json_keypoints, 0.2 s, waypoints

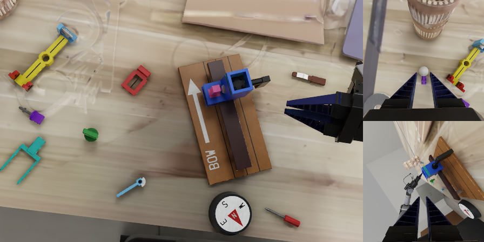R 291 -32 157, 14 96 -26, -46 -17 -87, 18. L 325 528 33, 45 5 -89, 10 -99 0, 37. Camera 126 220 847, 17 -10 -98, 9 -99 12
{"right": {"points": [275.0, -146.3, 187.7, 300.2, -28.3, 173.4, 282.5, -34.8, 140.2]}, "left": {"points": [271.2, 522.3, 140.4, 327.6, 500.0, 33.0, 321.6, 556.5, 33.1]}}

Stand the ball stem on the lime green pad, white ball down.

{"right": {"points": [274.8, -146.4, 187.6, 300.0, -28.5, 173.2, 282.3, -34.9, 140.2]}, "left": {"points": [273.3, 521.6, 136.6, 329.4, 499.5, 29.0, 323.4, 556.2, 29.3]}}
